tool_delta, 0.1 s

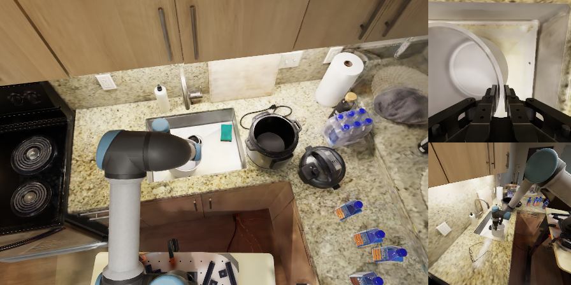R -246 1316 599, -4 100 -1, -99 -4 -15, 11. Camera 1501, 0 89 45, 100 0 0

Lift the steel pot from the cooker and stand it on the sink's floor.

R499516516505500500489
